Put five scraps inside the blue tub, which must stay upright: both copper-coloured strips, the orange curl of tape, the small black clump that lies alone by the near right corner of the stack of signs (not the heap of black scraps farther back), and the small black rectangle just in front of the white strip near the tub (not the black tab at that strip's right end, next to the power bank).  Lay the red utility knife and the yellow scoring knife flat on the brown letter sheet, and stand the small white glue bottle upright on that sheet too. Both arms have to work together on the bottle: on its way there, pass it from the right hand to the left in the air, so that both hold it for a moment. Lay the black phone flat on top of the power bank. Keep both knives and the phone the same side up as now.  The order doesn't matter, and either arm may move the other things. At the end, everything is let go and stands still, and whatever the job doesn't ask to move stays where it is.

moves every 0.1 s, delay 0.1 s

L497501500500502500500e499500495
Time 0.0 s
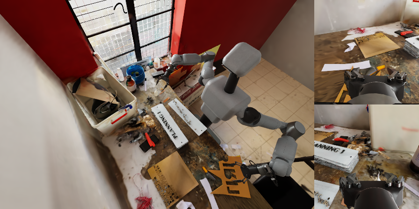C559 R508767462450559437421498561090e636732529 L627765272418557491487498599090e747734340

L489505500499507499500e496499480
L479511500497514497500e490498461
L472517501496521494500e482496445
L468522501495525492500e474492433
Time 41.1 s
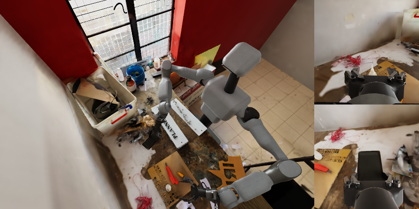C559 R492783338470567432426529561075e526710479 L537765249410542511512500599088e682706273

R492477555487499501490e539528575
R491476564490500504490e547519574
R492476571493500507490e555510570
R496478575497500509490e561499564
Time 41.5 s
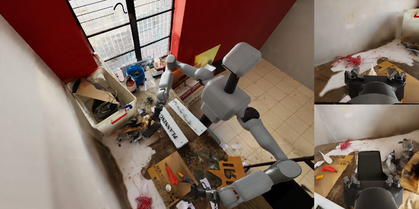C559 R490773357470555422422533554075e539718503 L537765249410542511512500599088e682706273

R501481576501500510490e564489556
R506484573505499511490e564482547
R510485566507498511490e561476537
R513490559510498510490e555471527
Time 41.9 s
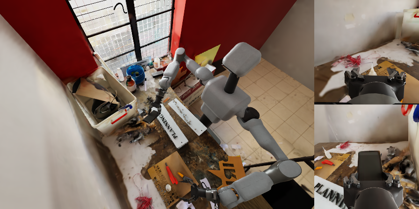C559 R491765384464551422416519551075e562715523 L537765249410542511512500599088e682706273

R515497551511498508490e547470519
R514498539510498507490e538474512
R511500529509498505490e528479507
R508501517505499502490e516487503
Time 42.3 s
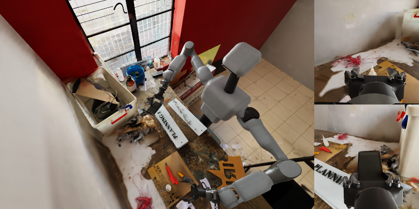C559 R496762402460557428413502549075e579705531 L537765249410542511512500599088e682706273

R504501507e507494501
R503501501
R502500499
hold
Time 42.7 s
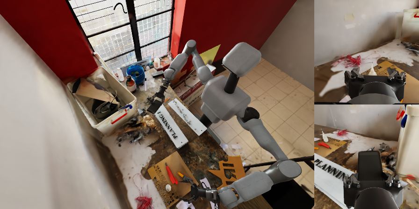C559 R497762405460559430413499549075e584702532 L537765249410542511512500599088e682706273

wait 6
R495506511500502498490e504497501
R480521542501508495490e515489502
R464541591503517491490e529478503
R459555641505524488490e542467501
R475537603504517492490e529477500
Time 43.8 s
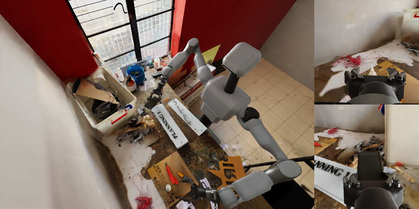C559 R487775434455564437423508563075e592695532 L537765249410542511512500599088e682706273

R487535625506519493490e532473496
R506533666506523493490e542463491
R504527640508520495490e533471492
R524513636509518496490e531472489
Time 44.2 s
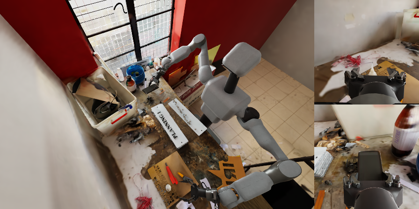C559 R485785481447571453440508580075e604685530 L537765249410542511512500599088e682706273

R545503642508517496490e532469485
R534502619509516496490e525477488
R534494587507511497490e519482489
R530495557504506498490e513487491
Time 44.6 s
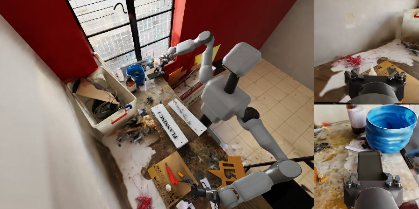C559 R498786526443577469456503590075e615675526 L537765249410542511512500599088e682706273

R520497546505507499490e509491494
R507499513
R502501500
R501501502
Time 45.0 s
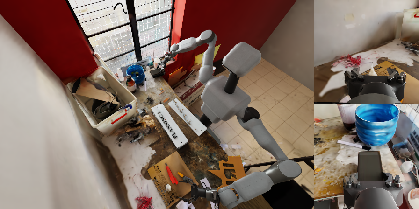C559 R503785538442578476461500592075e617673524 L537765249410542511512500599088e682706273

R501501502
R501501502
R501501502
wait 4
R500506500
R500512500
R500514498
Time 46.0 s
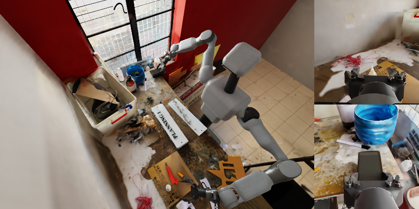C559 R504787539443579477462499593075e617673524 L537765249410542511512500599088e682706273

R499512498
R499510498
R499505499500499500515
R499502498500499500515
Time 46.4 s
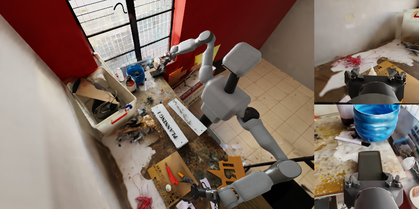C559 R504791539443579477462499592076e615675526 L537765249410542511512500599088e682706273

R500500499500500500512
R500500498
R502494498
R503489499
